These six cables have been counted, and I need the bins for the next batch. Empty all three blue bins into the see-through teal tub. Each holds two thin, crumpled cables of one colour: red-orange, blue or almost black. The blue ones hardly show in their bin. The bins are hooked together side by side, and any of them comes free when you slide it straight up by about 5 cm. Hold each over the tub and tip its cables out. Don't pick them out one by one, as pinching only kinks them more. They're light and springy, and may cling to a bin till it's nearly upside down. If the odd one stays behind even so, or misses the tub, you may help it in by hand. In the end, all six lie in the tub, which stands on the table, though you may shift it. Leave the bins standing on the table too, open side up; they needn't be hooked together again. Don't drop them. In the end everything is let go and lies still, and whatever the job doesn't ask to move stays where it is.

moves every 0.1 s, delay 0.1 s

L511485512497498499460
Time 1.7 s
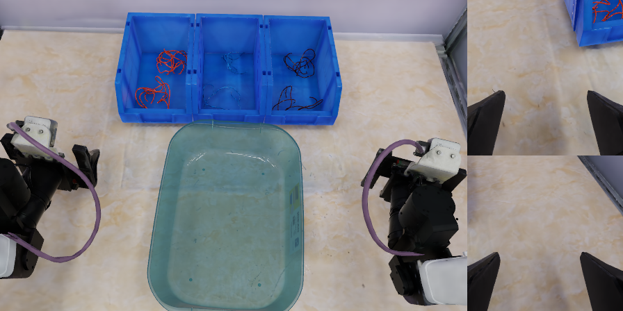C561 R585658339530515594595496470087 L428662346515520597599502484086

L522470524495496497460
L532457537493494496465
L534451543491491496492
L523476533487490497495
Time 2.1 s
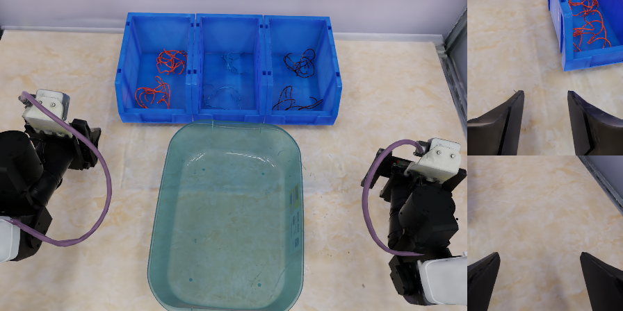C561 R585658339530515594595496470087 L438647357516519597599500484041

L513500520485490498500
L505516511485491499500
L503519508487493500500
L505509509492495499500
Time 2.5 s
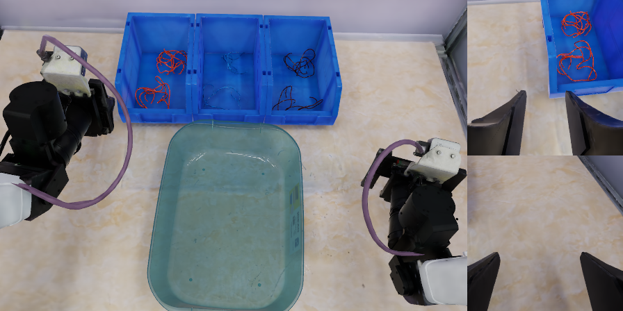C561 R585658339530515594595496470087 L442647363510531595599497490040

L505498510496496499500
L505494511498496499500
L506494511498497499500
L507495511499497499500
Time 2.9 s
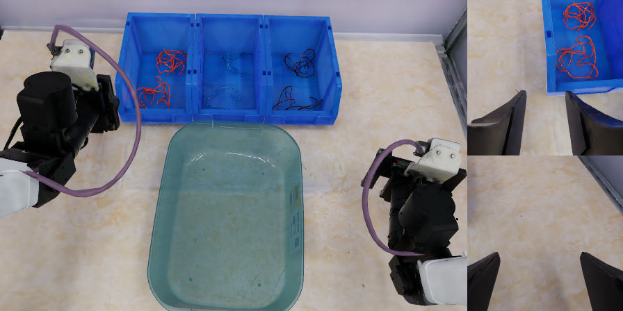C561 R585658339530515594595496470087 L444647365508534594600497493040

L506496510
L504497507
L503496506
L502495505
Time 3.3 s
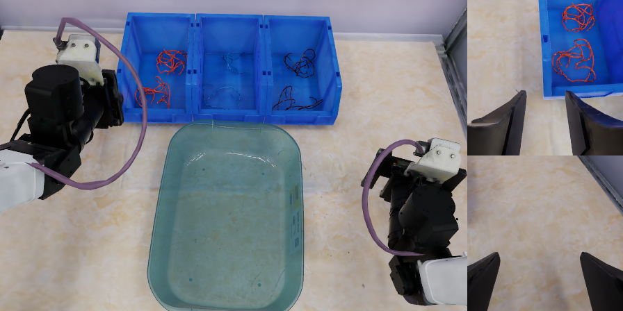C561 R585658339530515594595496470087 L445647366507535593600496494040

L502494505
L502494505
L502494505
L502495505
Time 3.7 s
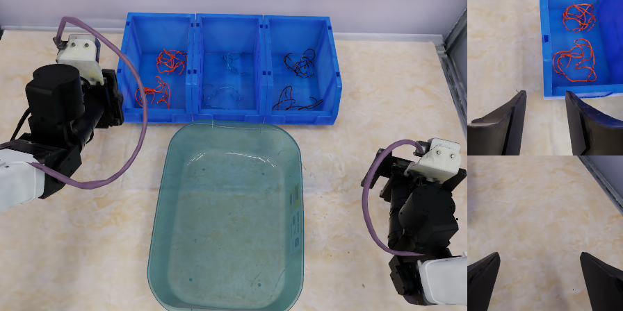C561 R585658339530515594595496470087 L445647367507535593600496494040

L501497503
hold
hold
hold
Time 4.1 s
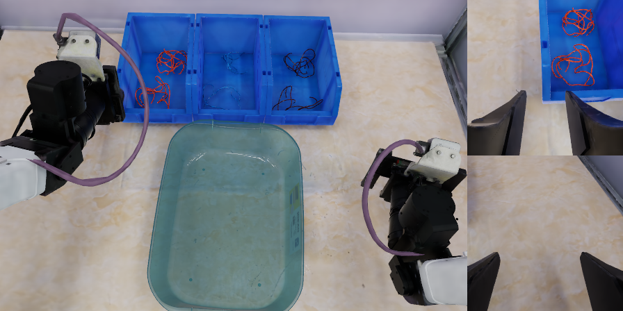C561 R585658339530515594595496470087 L445646368506534594600496495040

L501508512
L502516525
L502519529
L501519533
L501514535503500499500
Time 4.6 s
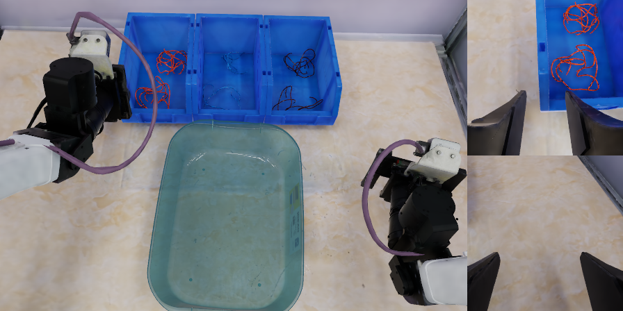C561 R585658339530515594595496470087 L447655374506539592600497495040

L501505535505500499500
L499503530505500499500
L497502523504500499500
L496502523504500499500
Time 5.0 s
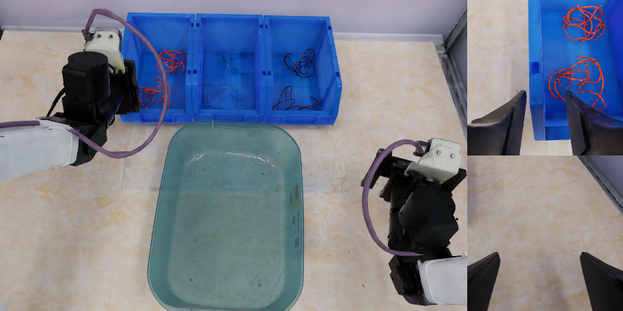C561 R585658339530515594595496470087 L448659382505539592600497496040

L496504525504500499500
L496504521504501499500
L496503516504501499500
L495498510504501499500
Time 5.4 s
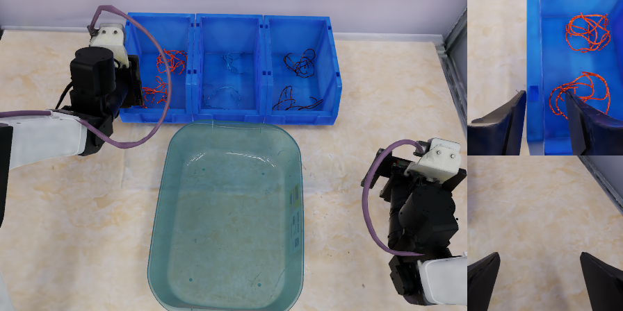C561 R585658339530515594595496470087 L448663388504538592600497497040

L496493508504501499500
L496491507504501499500
L496491506504501499500
L496493505503501499460
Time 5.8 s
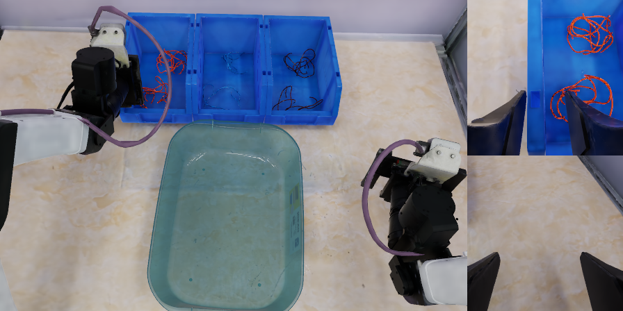C561 R585658339530515594595496470087 L448663389504537593600496497040

L496494504503501499460
L496495503502501499473
L500496502502502500491
L499495502502501500491
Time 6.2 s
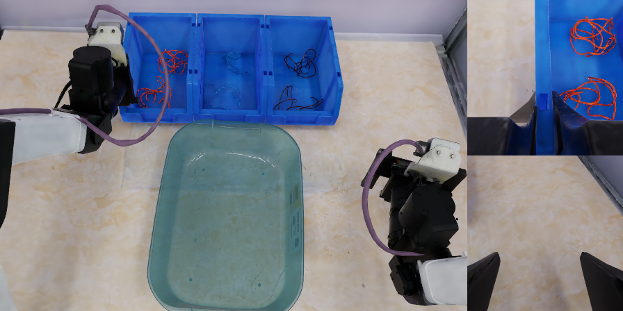C561 R585658339530515594595496470087 L447662389505537593600496497010

L499496502502501500491
L500487502
L500478502
L500468502
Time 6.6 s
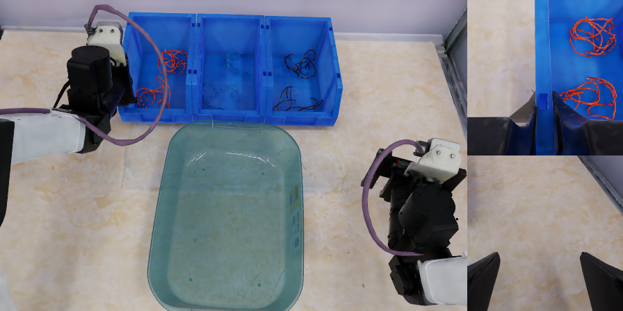C561 R585658339530515594595496470087 L447662389505537593600496496010

L501458501
L501446500
L501436500503499499491
L501444499503499499491
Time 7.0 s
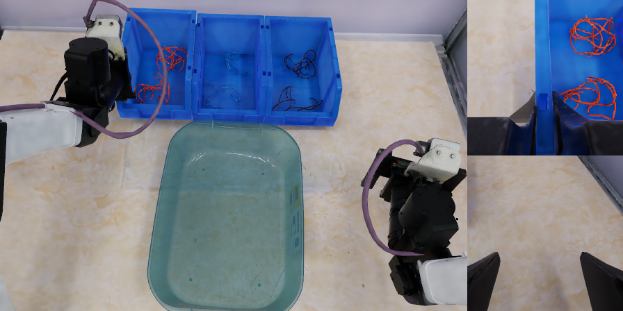C561 R585658339530515594595496470087 L447657390506539592600497495010

L501456499504499499491
L501468499504499499491
L501474499504499498491
L501473500504499498491
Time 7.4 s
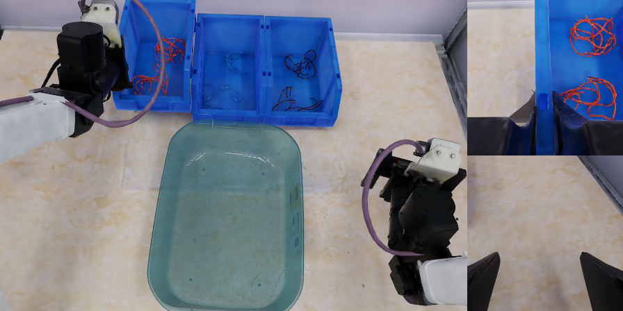C561 R585658339530515594595496470087 L447652390506539592600497495010

L501473500504499498491
L501474500504499498491
L501477502505499498491
L502483503505499498491
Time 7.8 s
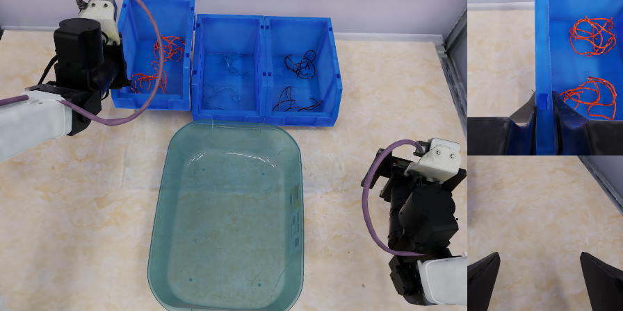C561 R585658339530515594595496470087 L447648389506538592600497495010

L502491503503499499491
L502499502
L502500502
L501500502
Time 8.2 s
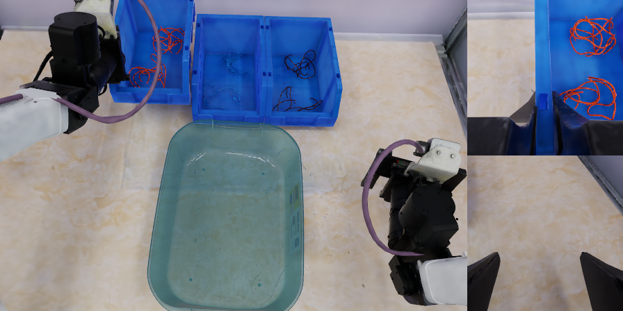C561 R585658339530515594595496470087 L447646389506537593600496495010

L500500502
L500500502
L500500502
L500501502
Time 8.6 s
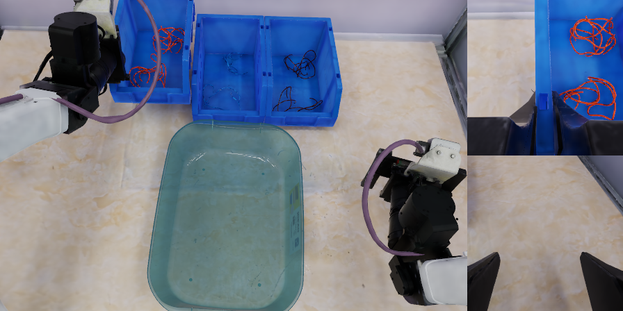C561 R585658339530515594595496470087 L447645390506536593600496496010

L500501502
L500502501
L500503500
L500504500
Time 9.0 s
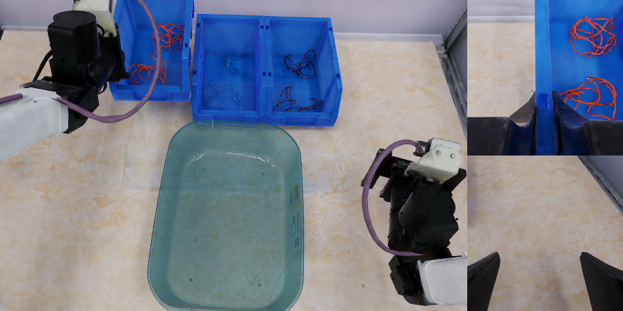C561 R585658339530515594595496470087 L446644390505535594600496496010

L500505500
L500505500
L500505500
L500505500
R490494510498497501460 L494501496499500506491
R481487520497493502460 L489498493500499512491
R475481527497491503464 L485496491500499516491
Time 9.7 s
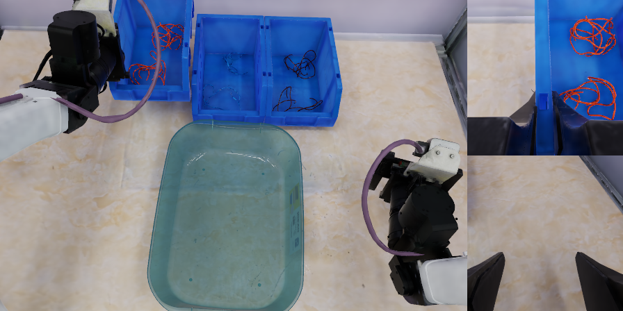C561 R585659339530519593595494471049 L446644390504535594600498496010

R469472534498490505491 L482487480499498519491
R466475532496489505494 L481479468499498520491
R465480530493489506500 L480472458499498522491
R465481529493489506500 L483468451498499522491
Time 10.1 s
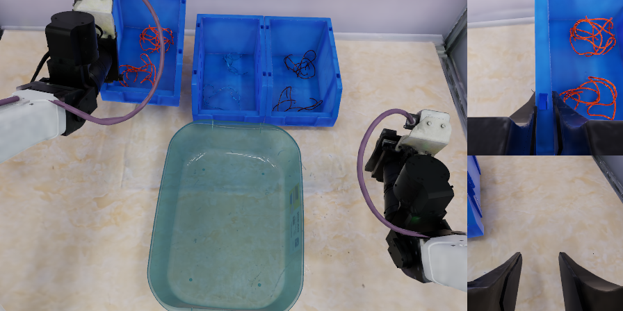C561 R577652349521522595598497479041 L441640386497534594599514498010

R464481529493489506500 L485470450498498523491
R463482529493489506500 L487478449496498523491
R462487530492489505500 L490487447494497524491
R463493530491489505500 L491493446492497524491
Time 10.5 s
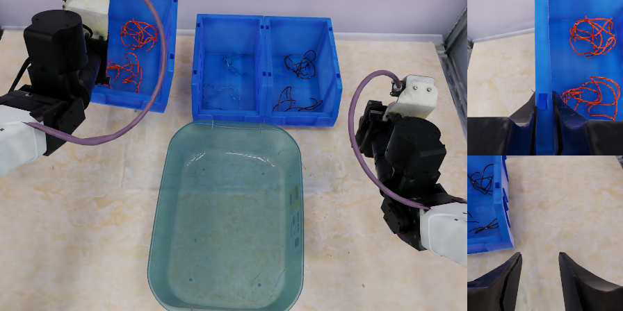C561 R569646357512526596599500487041 L440628376491529595596528500010

R463495530490490505500 L492494445492496524491
R472495521493492505500 L491500457492497520491
R480494513496495504500 L492500457493497520491
R488495505499497503500 L494500456493497520491
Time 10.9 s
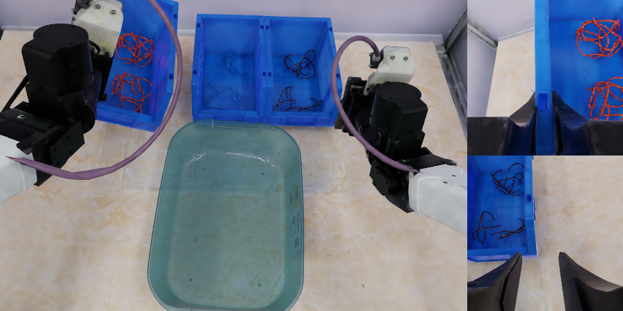C561 R560646365503536593600502496041 L441620363486527595590544501010

R491494504 L498501448492497523491
R491491505502498502500 L498503456493497519491
R491490506502498502500 L497501457494497520491
R493490506502499502500 L496503457494496521491
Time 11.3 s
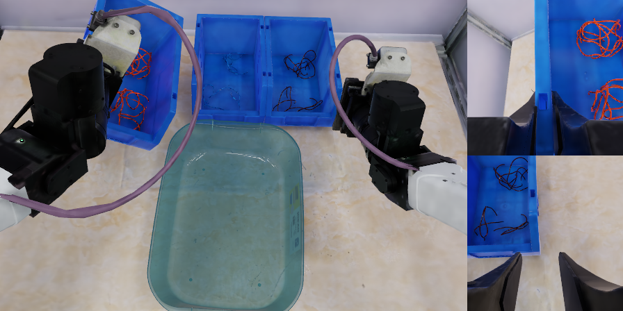C561 R560647364502537593600503497041 L445615353484524596584554501010

R495491505 L499505451493497524491
R498495503 L498507459492498521491
L499506459493498522491
L499507459494497525491
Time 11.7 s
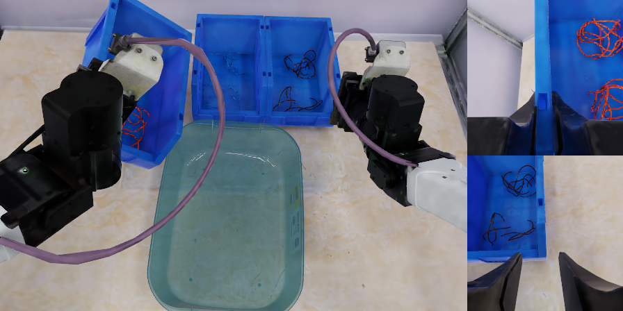C561 R558645366501536593600505497041 L450612343483521596577564499010

L502507454494498528491
L508507452494500530491
L507506454494500532491
L499508462495498530491
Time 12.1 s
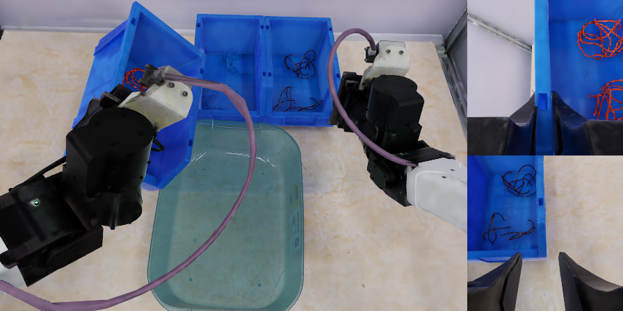C561 R558645366501536593600505497041 L459609331485517597566575497010

L500509464495498534491
L501508465496498537491
L506508465496498541491
L510509468497499543491
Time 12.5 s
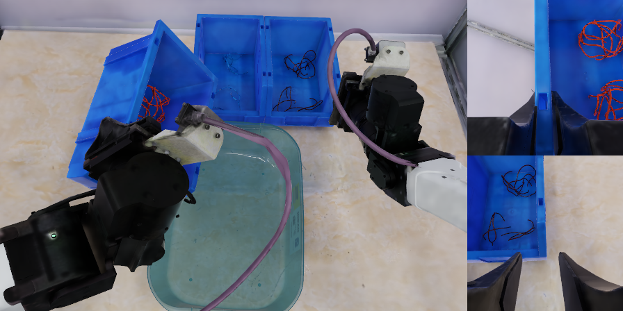C561 R558645366501536593600505497041 L464607323487514598554584495010

L509509475497498545491
L508504479498497545491
L508500484499496545491
L510497487499496546491
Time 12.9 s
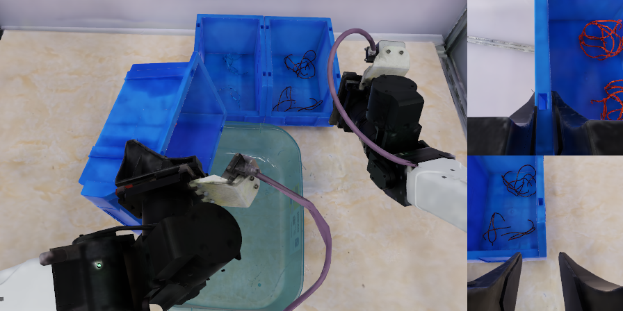C561 R558645366501536593600505497041 L474609315488511599526596492010

L511496490498496546491
L512494493498496545491
L514493495498496545491
L513494496497496547491
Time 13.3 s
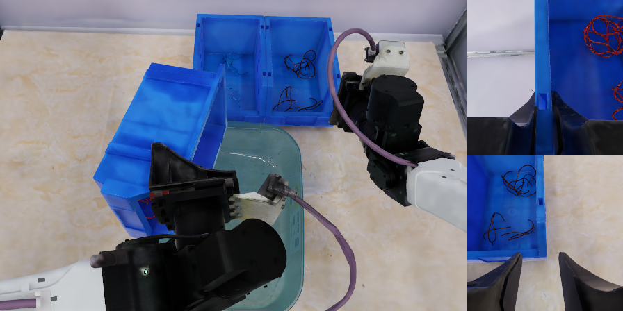C561 R558645366501536593600505497041 L482608315487509599501600491010

L514495498496496549491
L517494499496497548491
L519495499496498549491
L519497499495498550491
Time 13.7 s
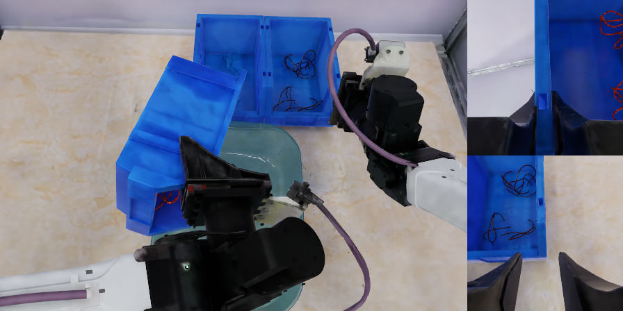C561 R558645366501536593600505497041 L491606316487509599476596488010

L521501498496498551491
L523503498496498550491
L525506497496499550491
L527508496496499549491
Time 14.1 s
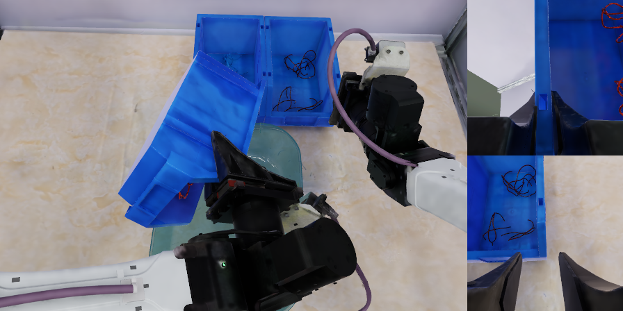C561 R558645366501536593600505497041 L501607317487509599448584486010

L517506496497498541491
L515507495498498539491
L511508495498498538491
L512509495498498538491
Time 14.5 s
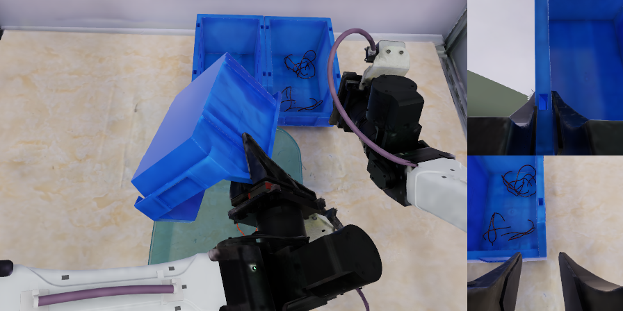C561 R558645366501536593600505497041 L509608317488509599432572486010

L508510495499497534491
L505511495499497530491
L503510495500497527491
L502509495500497525491
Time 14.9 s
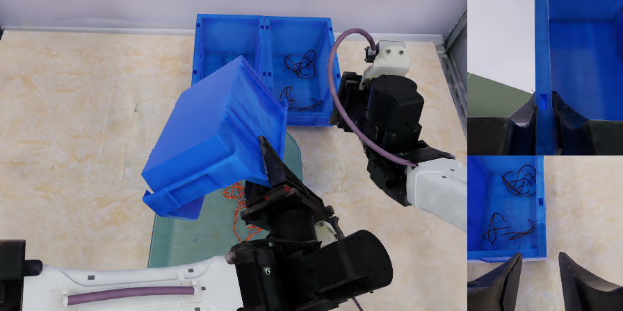C561 R558645366501536593600505497041 L513610317489509599424563486010

L502510495500497524491
L502511494500497524491
L502511495500497524491
L502511495500497523491
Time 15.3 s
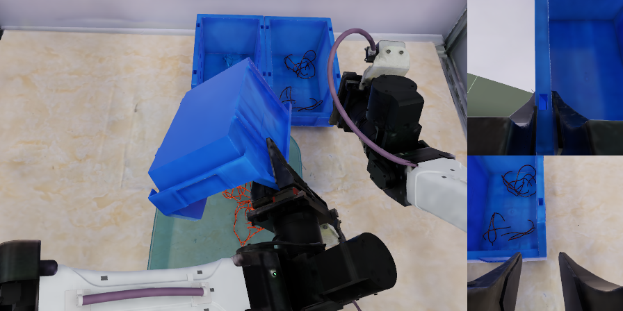C561 R558645366501536593600505497041 L516611317490509599421560487010

L500509495501496522491
L497507495501496521491
L495506495501496521491
L494506495500496520491
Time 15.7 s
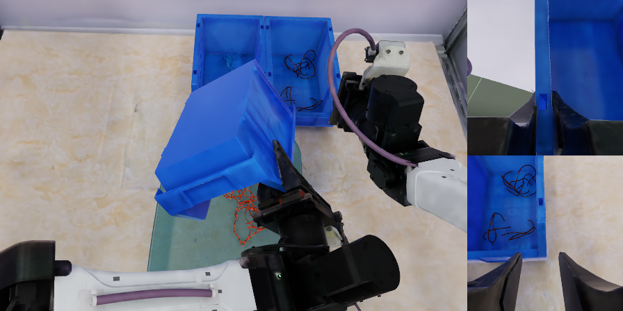C561 R558645366501536593600505497041 L517612317490508599420559487010

L493508495500496521491
L492510495500496521491
L493510495499496521491
L494511496499497518491
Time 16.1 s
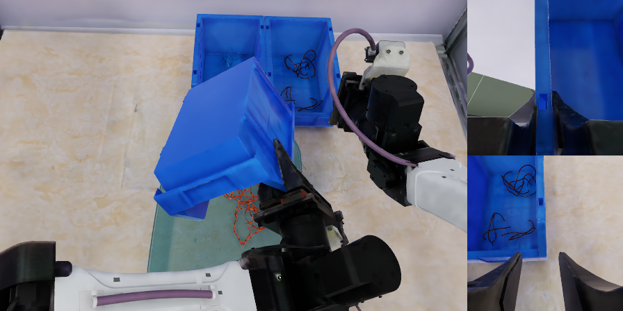C561 R558645366501536593600505497041 L517611316488506599418555486010

L496509498499498515491
L496507499499498511491
L496504499500498507491
L496501499500498504491
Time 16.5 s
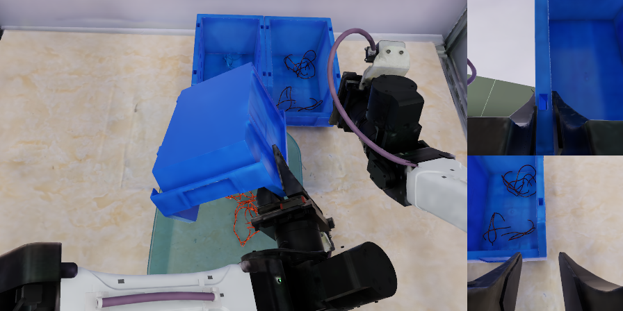C561 R558645366501536593600505497041 L516614316487507599412545485010

L496499499
L496497499
L497496500502498497491
L498494500502498496491
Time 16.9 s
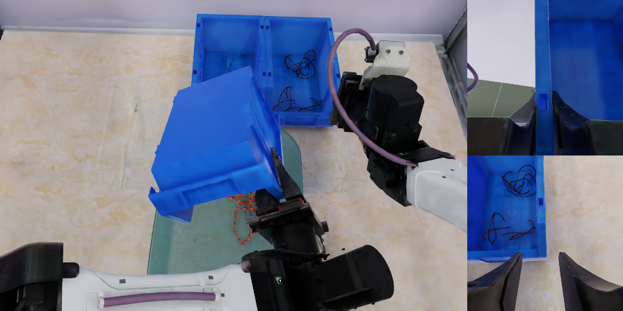C561 R558645366501536593600505497041 L516615316486507599410540485010

L499493500502498496491
L499493500502498496491
L499494500502498497491
L498495500502498498491
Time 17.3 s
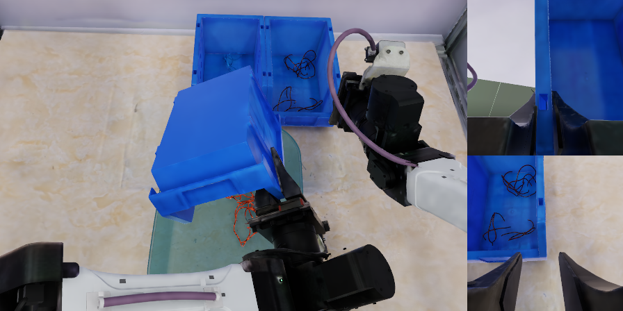C561 R558645366501536593600505497041 L516614316487507599411543485010

L497497499
L497498499
L497498499
L497498499
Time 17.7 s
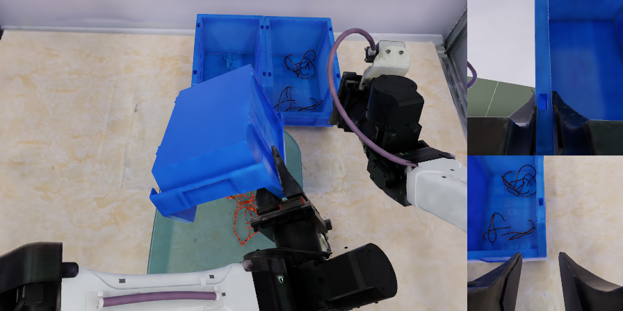C561 R558645366501536593600505497041 L516614316487507599412544485010

L497498499
L497498499
R500508513 L492498499502498495491
R500516525 L487497500503497489491
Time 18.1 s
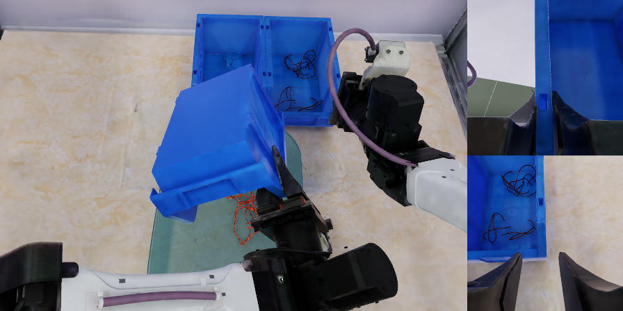C561 R558645366501536593600505497041 L516614316487507599412545485010

R500519530 L485497500503497486491
R502519534502499500500 L476494500504496483491
R503513537504499501500 L470488500504496481491
R504509543506499501500 L464483501504495478491
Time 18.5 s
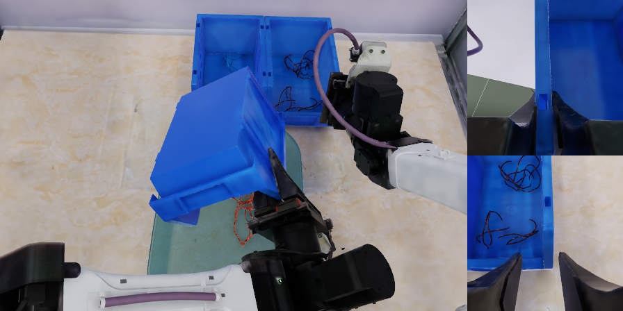C561 R556655375499541591600504499041 L514616316487507599417553485010

R503507540506499501500 L455476503505494473491
R502507533505499500500 L449474505506493469491
R502503525505499500500 L445480506505493469491
R503498521505500500500 L446485507505493470491
